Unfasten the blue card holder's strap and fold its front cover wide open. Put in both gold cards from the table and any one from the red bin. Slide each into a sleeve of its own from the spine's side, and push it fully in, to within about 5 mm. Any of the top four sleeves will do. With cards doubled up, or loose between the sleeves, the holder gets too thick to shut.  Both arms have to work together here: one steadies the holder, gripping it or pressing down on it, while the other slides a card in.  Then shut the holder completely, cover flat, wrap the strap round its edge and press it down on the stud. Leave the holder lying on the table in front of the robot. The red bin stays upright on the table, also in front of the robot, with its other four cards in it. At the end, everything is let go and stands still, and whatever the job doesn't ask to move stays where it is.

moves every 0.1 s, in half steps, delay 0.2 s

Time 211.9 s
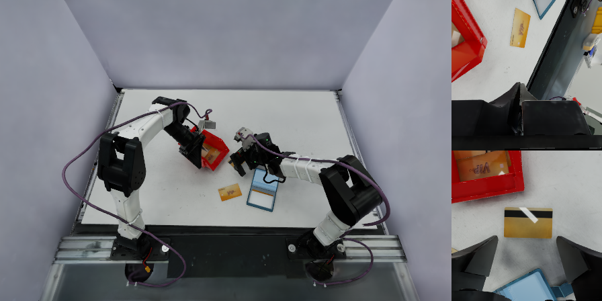C559 R517708362446567552570500572094 L479685342565568466542430443000

R495510507
R496504505
R496498505
R496494505
R496494505
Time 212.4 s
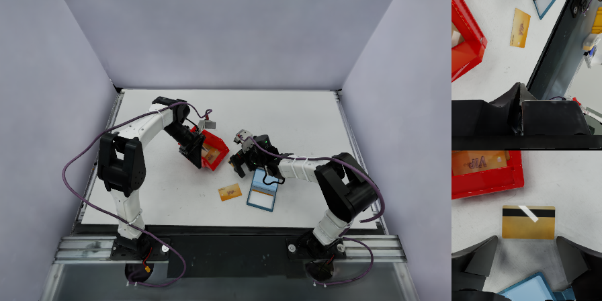C559 R517711362446567552570500572094 L479685342565568466542430443000

R496496505
R497496503
R498496504
hold
hold
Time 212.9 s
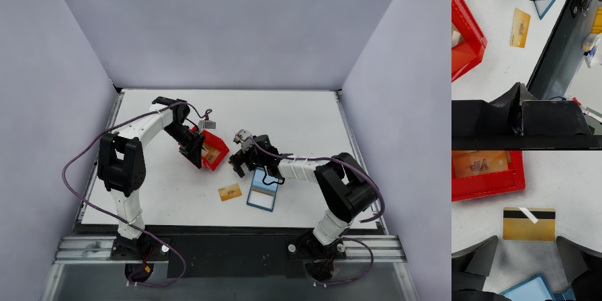C559 R516710363446566552569500572094 L479685342565568466542430443000

hold
R501504503500504500500
R503510503
R504516502500506500500
R504520500
R504516500
R502508501
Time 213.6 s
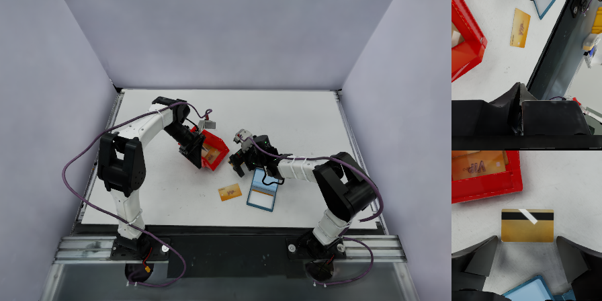C559 R517712363447566554571500570094 L479685342565568466542430443000

R503508497
R504508495
R504508495
R504508495
R504508495
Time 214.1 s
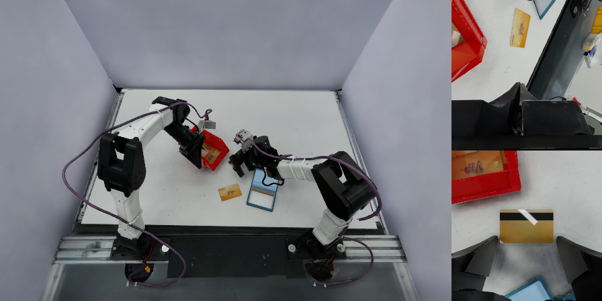C559 R517712364447565555571500570094 L479685342565568466543430443000

R504508495
R504508495
R504508495
R504508495
R504508495
R504508495
R504508495
R504508495
R504508495
R504508495496502498479
R505506493496502498479
R505506493496500498484
R505506493496500498489
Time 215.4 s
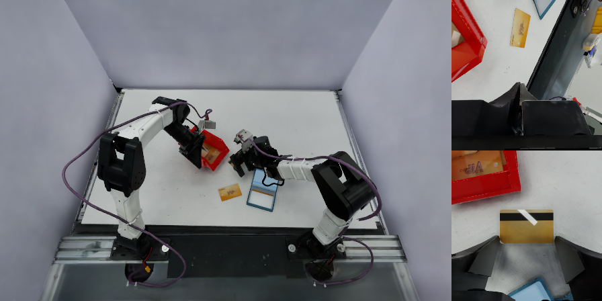C559 R517712364447564555572500570084 L479685342565568466543430443000

R505506493496500498489
R505506493496500498489
R505506493
R505506493
R505506493
R505506493
R505490493
R505472493
R505456493
R504440495
R499428502
R493416506507500505490
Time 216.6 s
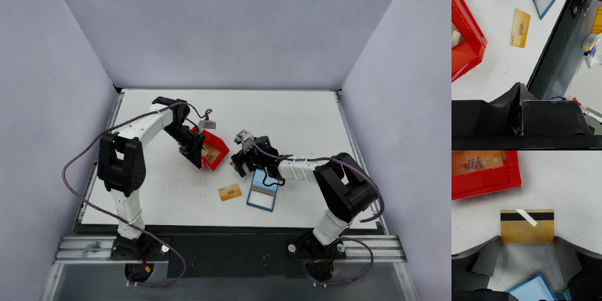C559 R518711361449568553572500570084 L479685342565568466543430443000

R493408506510510507490
R491402505513518510490
R493402497517532512490
R495410487517542512490
R501424483515546511490 L528506506
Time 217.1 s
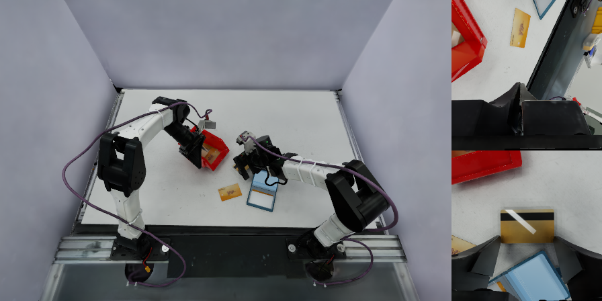C559 R522707356456573551576501565084 L479685342565568466543430443000

R509440480511546509490 L557514514
R513448484511546509490 L578518520
R515452485511546509490 L597516528
R513450484511544509490 L599512534506498496500
R511448485512544512490 L595508536507496494500
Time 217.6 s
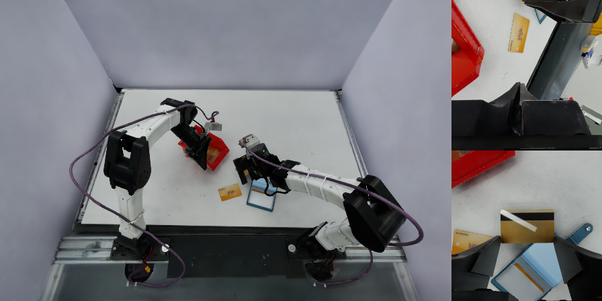C559 R524703347471574560589498545084 L488689342563568463544429445000

R512448483512544512490 L598508535505496493500
R512452481512544512490 L599508534505496493500
R512454481511544509490 L599506534505496493500
R513456480511544509490 L600506532505498493500
R514454478511546509490 L601506533505498493500
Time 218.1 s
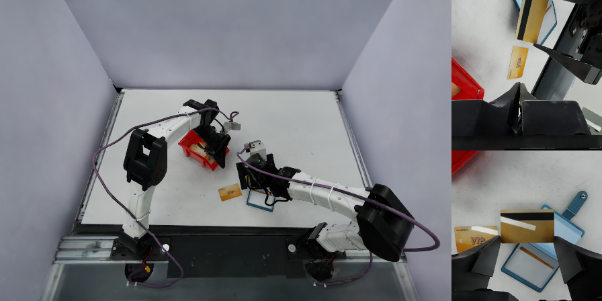C559 R528701339486575564597497525084 L504693347563569464544430444000

R511448481512544512490 L600506532505498493500
R508442482514548513490 L597510528504498495500
R505438483515550515490 L596510526502496494500
R501440487515546515490 L582508522504496495500
R509448480514550513490 L570518515
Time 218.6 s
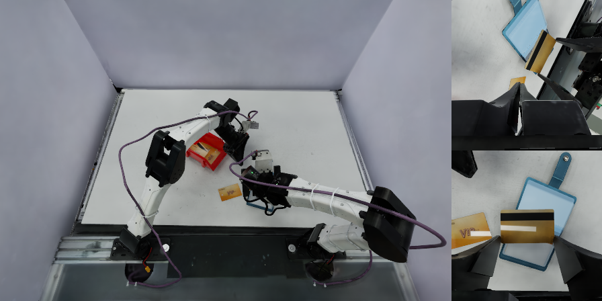C559 R533701330504577564600493502084 L522697352563568464543430443000

R512454477513552510490 L561524511
R504460485513542510490 L547516512506498496500
R503472493511534509490 L543520512507498494500
R501480503513524510490 L538518512509500495500
R493482506513518510490 L538516514509500493500
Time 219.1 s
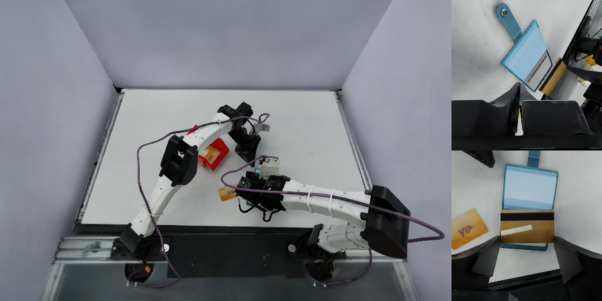C559 R536699322519577561597493479084 L531703352563568463545429446000

R487482510513512510490 L534512512509500493500
R486488513511508509490 L527504509509500495500
R487492516511506509490 L521494511509500493500
R486496518509504508490 L517492512509500493500
R487500516509502508490 L516492513509500493500
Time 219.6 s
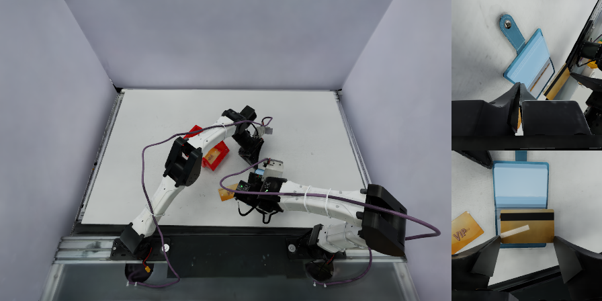C559 R537700321523577560596494471084 L534707352563568463545429446000

R483500519509502508490 L514492513509500495500
R482500521511502511490 L513492510509502495500
R480494522511502511490 L511492509509502495500
R480490522511502511490 L510494507506502496500
R478484521511500511490 L506498502
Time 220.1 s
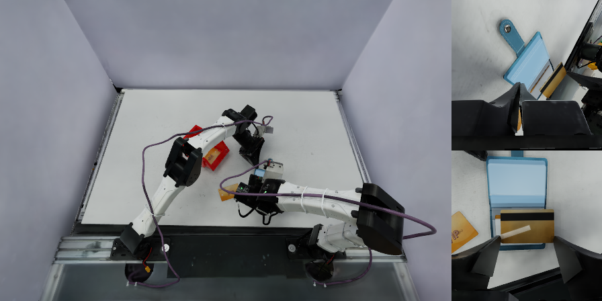C559 R538704321524577559595493471084 L536706353564568465544429445000

R481484520511500511490
R481484518509500508490
R481482518509500508490
R484482517509500508490
R487482516508500506490
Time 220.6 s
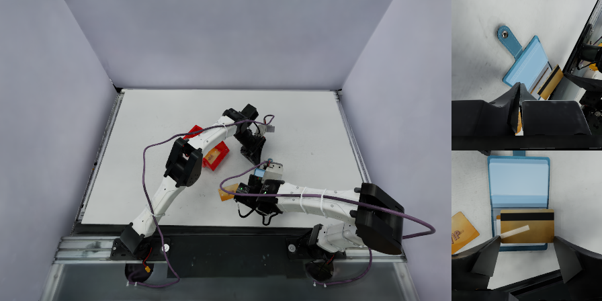C559 R537704321523577560596494471084 L536706353565568466543430444000

R488484512507500505490
R492484509505500504490
R492486508
R496490505
R499496502
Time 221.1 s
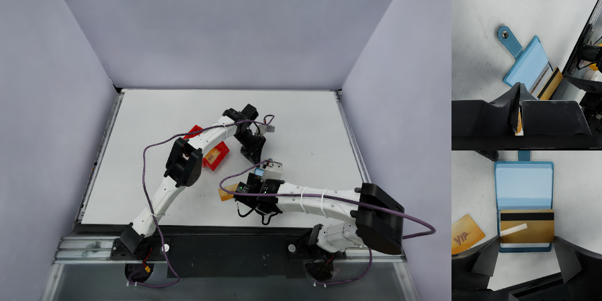C559 R535703323521575562596498471084 L536706353565568466543430443000

hold
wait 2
R501506503 L499512502
R503512508 L499524502
R501512507 L499524502
R503516508 L499526502
